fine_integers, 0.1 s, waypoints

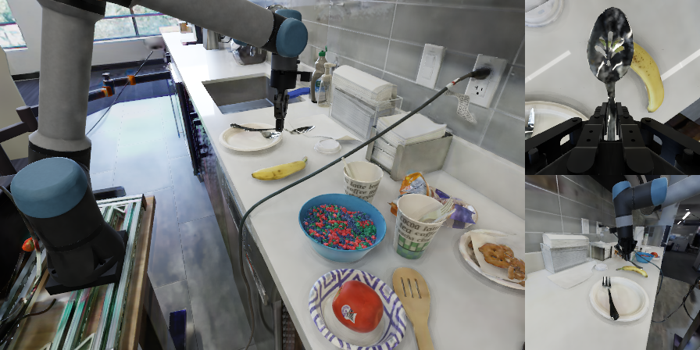R 519 267 119, -14 -20 -97, -41 -88 25, 9. Camera 308 -531 490, 15 82 -55, 98 -21 -4
51933,26692,11942,28370,-6305,-1433,910

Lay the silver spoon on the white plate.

45546,37640,12413,27423,-10237,-2348,47
